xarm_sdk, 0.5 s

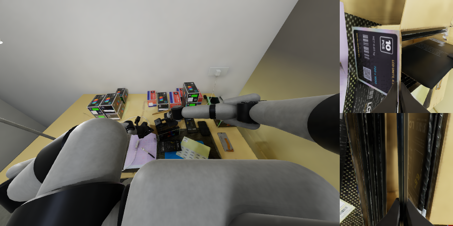R 495 60 136, 21 9 -97, 90 37 23, 5. L 447 184 125, 42 -65 -63, 23 -60 77, 2. Base. Camera 64 58 701, 69 0 -72, 0 -100 0
right.set_servo_cartesian([494.7, 59.7, 135.6, 166.6, -0.3, 112.3])
right.set_gripper_position(48)
left.set_servo_cartesian([446.8, 184.3, 124.7, 129.7, -6.1, 28.0])
left.set_gripper_position(21)
base.move(0.0, 0.0, 0.0)

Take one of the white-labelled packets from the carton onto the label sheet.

right.set_servo_cartesian([479.6, 57.3, 232.4, 158.3, -2.4, 117.0])
right.set_gripper_position(0)
left.set_servo_cartesian([446.9, 184.3, 124.6, 129.7, -6.0, 28.0])
left.set_gripper_position(8)
